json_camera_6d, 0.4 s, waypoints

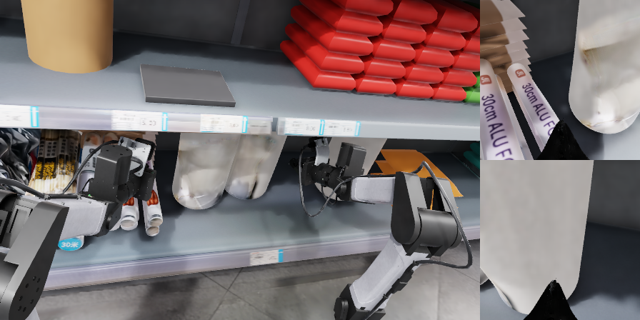R 157 9 1036, -66 -28 70, 75 -14 65, 0. L -227 22 843, 16 -29 94, 95 29 -7, 0. Camera 761, 23 -77 -60
{"right": {"position": [0.157, 0.009, 1.036], "rotation": [0.081, -0.951, -0.299, 0.748, -0.140, 0.649], "gripper": 0.000}, "left": {"position": [-0.227, 0.022, 0.843], "rotation": [0.257, -0.912, -0.321, 0.954, 0.293, -0.069], "gripper": 0.000}}

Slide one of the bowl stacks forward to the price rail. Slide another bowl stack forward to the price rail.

{"right": {"position": [0.135, -0.061, 1.121], "rotation": [0.152, -0.873, -0.464, 0.560, -0.311, 0.768], "gripper": 0.000}, "left": {"position": [-0.178, -0.086, 0.949], "rotation": [0.242, -0.804, -0.543, 0.864, 0.434, -0.257], "gripper": 0.000}}
